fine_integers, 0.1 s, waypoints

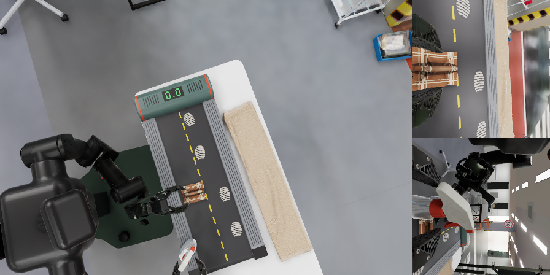R 337 -286 246, -2 100 -5, 100 2 0, 70. L 389 -55 122, 81 0 -59, 0 -100 0, 59. Camera 490 21 1477, 4 12 -99, 97 -25 1
33654,-28613,24605,-12254,-12589,-11732,7005,38882,-5453,12221,27993,64,14255,5892

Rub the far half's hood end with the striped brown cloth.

33651,-28592,24620,-12225,-12549,-11708,6976,39178,-5427,11935,27999,33,14290,4036
